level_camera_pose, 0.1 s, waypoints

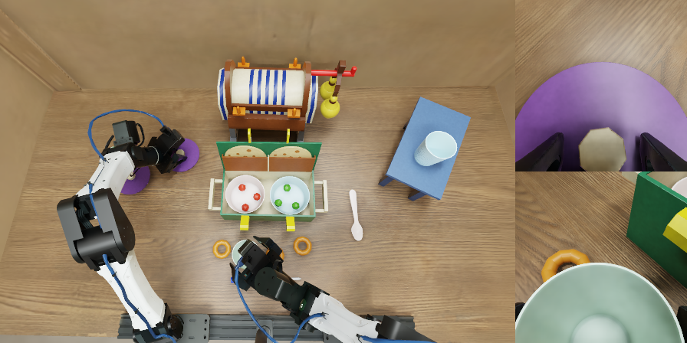R -60 801 43, -61 58 54, 66 0 75, 92. L -286 846 362, 49 77 40, 64 -1 -77, 48. Camera 869, -3 94 33, 100 3 0
R485700261439558554566500575092 L429711341549577540564499423048

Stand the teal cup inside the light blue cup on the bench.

R485700261438559552564500576093 L428711341550577540564499423047
